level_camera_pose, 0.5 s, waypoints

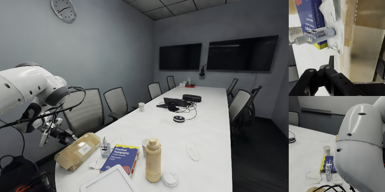R -514 544 726, 82 57 -2, -56 81 18, 68. Camera 653, 0 27 96, 100 1 0
R371636431582557498444581518068

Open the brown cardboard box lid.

R381623428565576497427564524068
